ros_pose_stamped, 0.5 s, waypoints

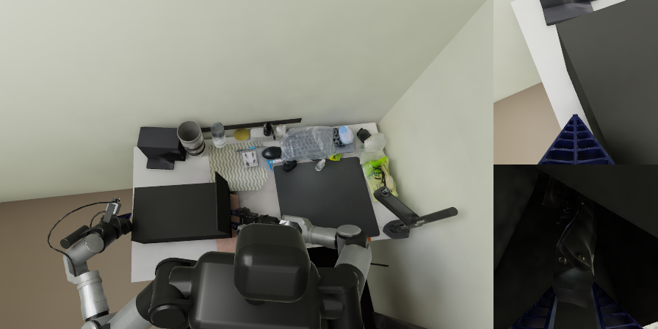R 264 134 60, 13 96 -26, 86 2 52, 38. L 242 525 129, 62 -15 -77, -23 -97 0, 0. Camera 50 22 1359, 34 2 -94, 6 -100 0
right_pose: {position: {x: 0.2637, y: 0.1343, z: 0.0596}, orientation: {x: -0.429, y: -0.667, z: -0.553, w: 0.256}}
right_gripper: {position: 0.0385}
left_pose: {position: {x: 0.2424, y: 0.5248, z: 0.1288}, orientation: {x: 0.934, y: -0.110, z: 0.337, w: 0.042}}
left_gripper: {position: 0.0000}

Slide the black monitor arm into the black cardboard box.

right_pose: {position: {x: 0.2622, y: 0.1434, z: 0.0476}, orientation: {x: -0.424, y: -0.667, z: -0.554, w: 0.262}}
right_gripper: {position: 0.0542}
left_pose: {position: {x: 0.2425, y: 0.5248, z: 0.1289}, orientation: {x: 0.934, y: -0.110, z: 0.337, w: 0.042}}
